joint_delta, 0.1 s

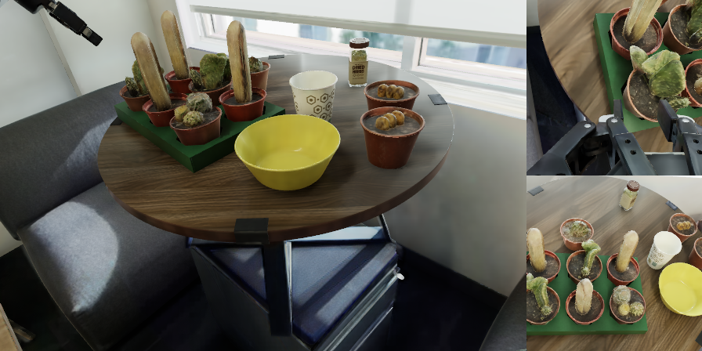R joints 22 5 20 -119 -48 124 -99, 528 300 185, 51 -33 -79, -26 -94 23, 38. Camera 229 -578 379, 52 62 -59, 71 -70 -11

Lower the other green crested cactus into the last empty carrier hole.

R509456510494543464475541
